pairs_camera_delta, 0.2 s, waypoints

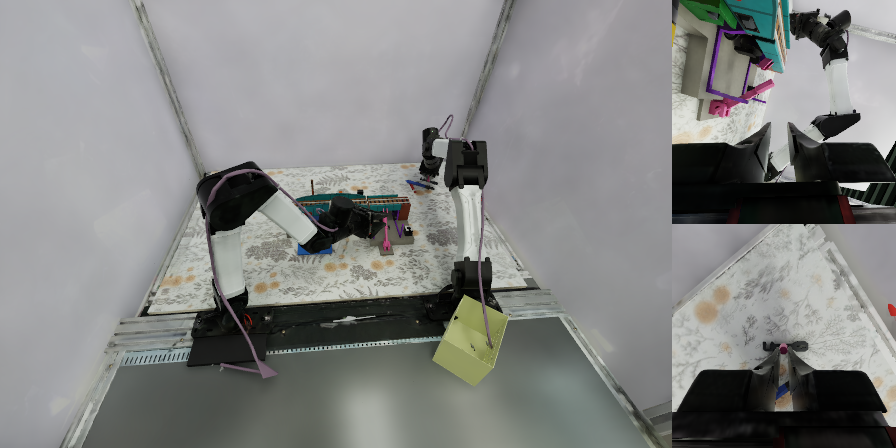R 398 -204 1205, 36 11 93, 86 36 -37, 11. L 136 -16 849, 66 -28 69, 9 -89 -44, 28. Camera 707, 0 -73 -69

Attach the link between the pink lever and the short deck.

R: position x=-8 y=-17 z=-47 rotation rx=+0.4 ry=-5.7 rz=+4.6 grip=-11 | L: position x=+0 y=+0 z=+0 rotation rx=+0.3 ry=+0.1 rz=+0.0 grip=+1
